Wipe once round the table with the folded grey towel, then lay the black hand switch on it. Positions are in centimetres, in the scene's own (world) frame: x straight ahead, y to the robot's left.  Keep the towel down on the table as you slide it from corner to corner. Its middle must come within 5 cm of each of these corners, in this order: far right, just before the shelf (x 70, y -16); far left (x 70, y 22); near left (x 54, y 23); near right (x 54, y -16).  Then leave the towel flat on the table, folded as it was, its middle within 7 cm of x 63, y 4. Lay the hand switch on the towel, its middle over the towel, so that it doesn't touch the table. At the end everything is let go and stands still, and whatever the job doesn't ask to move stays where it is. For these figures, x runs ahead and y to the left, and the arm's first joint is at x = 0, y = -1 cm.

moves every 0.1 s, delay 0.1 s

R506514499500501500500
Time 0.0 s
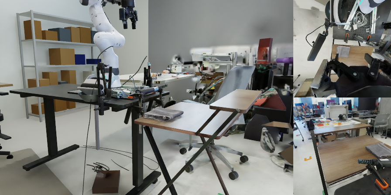C510 R476463565506599509542490590089e406392659

R512527498500502500500
R518539496499503500500
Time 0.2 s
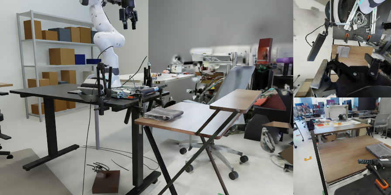C510 R476464565506599509542490590089e406392659

R521546496499504500500
R523547496500505500500
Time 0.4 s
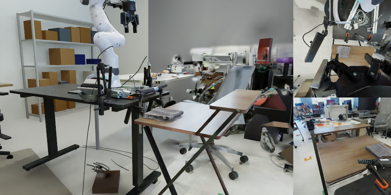C510 R478470564506600508543490590089e408391658

R524547497500505500500
R524545496500505500500
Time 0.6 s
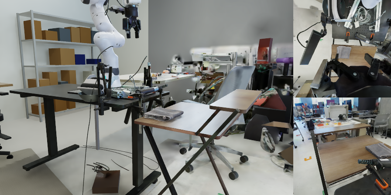C510 R481478564505600508544491589089e410390656

R524545496499505500500
R524545496499505500500
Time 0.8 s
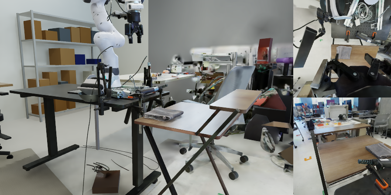C510 R484484563505600508546491589089e413389653

R524545496499506500500
R524545496500506499500
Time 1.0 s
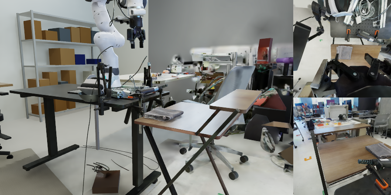C510 R487491563504600507547492588089e416388650

R524545496500506499500
R524545495500505500500
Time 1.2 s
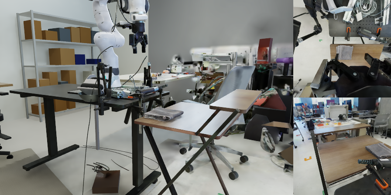C510 R490498563505600507549492587089e420387647

R523545495499505500500
R523546494499505500500
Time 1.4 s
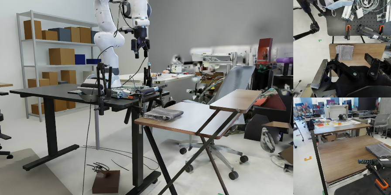C510 R493505562505600507551492586089e425387644

R523546494499505500500
R523546494500506500500
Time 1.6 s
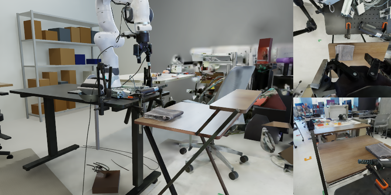C510 R496511562505600506552492585089e430387640

R523547494500506500500
R523547494499506501500
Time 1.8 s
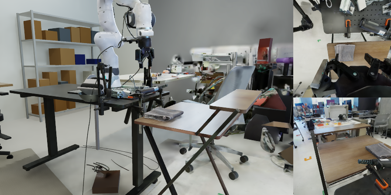C510 R499518562505600507554492584089e436387636

R524547492499505501500
R524546492499505501500
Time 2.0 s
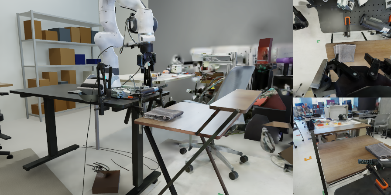C510 R502525562505600507556492583089e442388633

R524547490499504501500
R523545490499504501500
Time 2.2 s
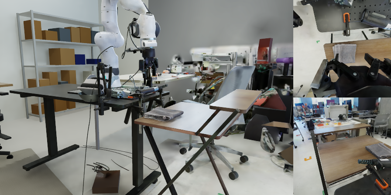C510 R504532562504600506558492581089e448390629

R521547489499503500500
R520548489498502500500
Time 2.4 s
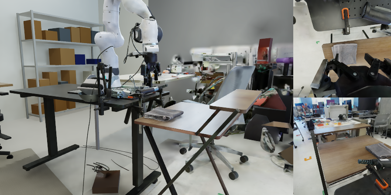C510 R507538561504600506560493580089e455392626

R517547490
R515548490
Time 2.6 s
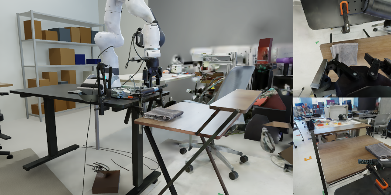C510 R509545561504600506561493579089e461396623

R512548490
R510546490
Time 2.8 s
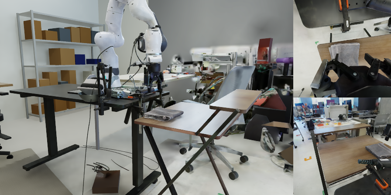C510 R511552561503600505562494578089e467399620

R508535490
R507530490
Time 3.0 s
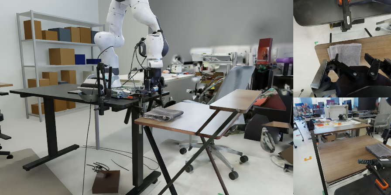C510 R512557561503600505562494578089e470402617

R507524491
R506521492
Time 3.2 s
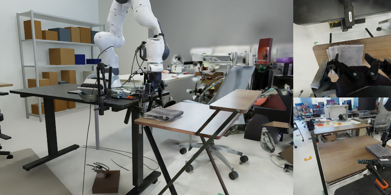C510 R512563560502600505562494578089e474406614

R505518493
R505516493
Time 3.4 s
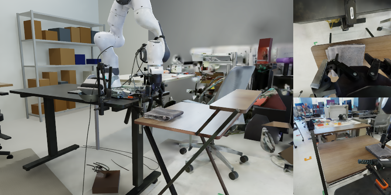C510 R513566560503600505562494578089e476408612

R504514493
R504512493
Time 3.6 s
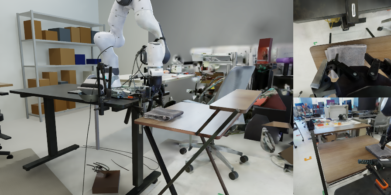C510 R513569560503600505562494578089e477410611

R504511494
R504510494
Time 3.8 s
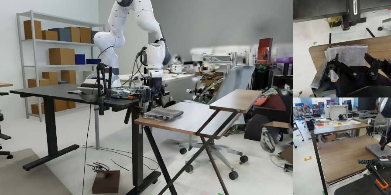C510 R513570560503600505562494578089e478411610

R504509494
R504507494
